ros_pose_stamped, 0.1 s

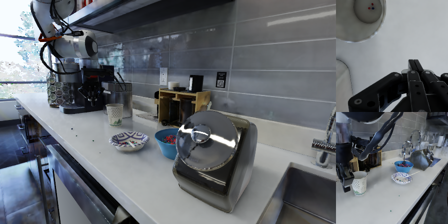R 583 313 116, 3 -1 -100, -93 35 -3, 4. Camera -6 -442 280, 86 46 -22, 48 -88 3
pose: {position: {x: 0.5830, y: 0.3130, z: 0.1155}, orientation: {x: -0.568, y: 0.823, z: -0.013, w: 0.008}}
gripper: {position: 0.0036}

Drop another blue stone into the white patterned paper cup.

pose: {position: {x: 0.5894, y: 0.2828, z: 0.1365}, orientation: {x: -0.579, y: 0.816, z: 0.001, w: -0.003}}
gripper: {position: 0.0000}
